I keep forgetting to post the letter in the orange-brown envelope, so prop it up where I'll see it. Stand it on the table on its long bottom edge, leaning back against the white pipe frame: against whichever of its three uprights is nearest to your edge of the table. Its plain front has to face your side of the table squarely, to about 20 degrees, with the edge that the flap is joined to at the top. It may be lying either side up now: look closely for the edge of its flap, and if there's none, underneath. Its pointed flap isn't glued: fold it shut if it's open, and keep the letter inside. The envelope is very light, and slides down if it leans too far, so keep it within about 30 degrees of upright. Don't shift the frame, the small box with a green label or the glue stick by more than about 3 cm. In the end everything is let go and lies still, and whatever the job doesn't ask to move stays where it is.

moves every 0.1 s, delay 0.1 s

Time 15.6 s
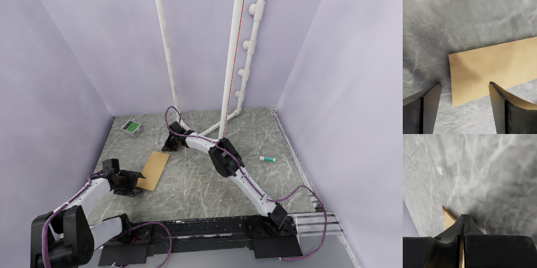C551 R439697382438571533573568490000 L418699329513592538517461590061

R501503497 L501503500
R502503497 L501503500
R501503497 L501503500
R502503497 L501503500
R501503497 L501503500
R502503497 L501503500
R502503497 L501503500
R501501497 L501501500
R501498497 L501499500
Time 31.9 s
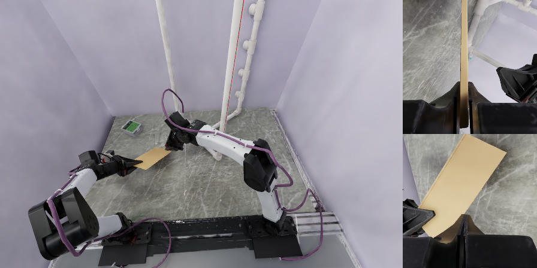C551 R456655356451577542583556495000 L423669345565544562511414549008

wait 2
R506494487501499499500 L502493501501501500493
R513488475503499498500 L503486501501502500493
R518481464505499497500 L504480501501503500493
R515469469507499500500 L504479501501503500493
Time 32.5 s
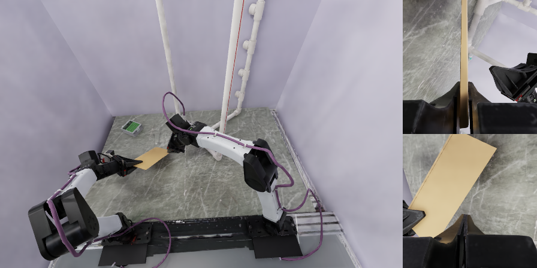C551 R458660353455580540585552494000 L423669345565544562511414549008

R513456469510499503500 L510479502504507501493
R516458469510500504500 L518482500506512501493
R522467465509500502500 L524483499507516500493
R516472473508500502500 L519484500506513500493
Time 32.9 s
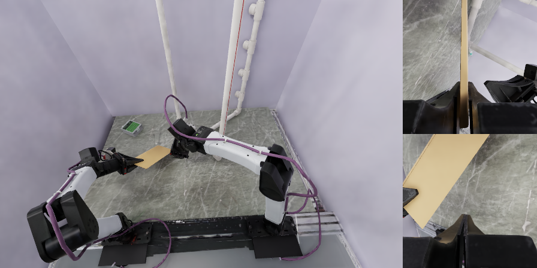C551 R464653343454578542586551498000 L427665345569543559515413546008

R516469475508500503500 L518486501506513500493
R520468476508501504500 L519489500506513500493
R526469470507501503500 L523490499507516499493
R521470475506501504500 L518490500506513499493
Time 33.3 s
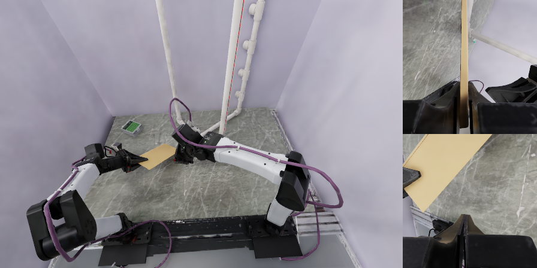C551 R470648333452576545585552503000 L434663344577540550521410538008

R521466476506500505500 L517490500507513499493
R524470477506500504500 L518489499508514499493
R530472473505500503500 L523489498509516499493
R525475477504500503500 L518490499507513499493
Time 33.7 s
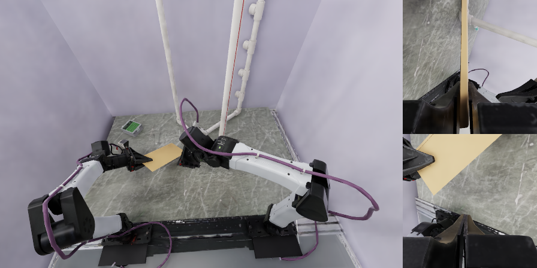C551 R475641327449572546583555506000 L439662343582537544525408531008

R526472477505500504500 L518490498507513498493
R528474478506500504500 L518490498508513498493
R532476473506499504500 L523490497509516498493
R526478479505499504500 L519491498508513498493
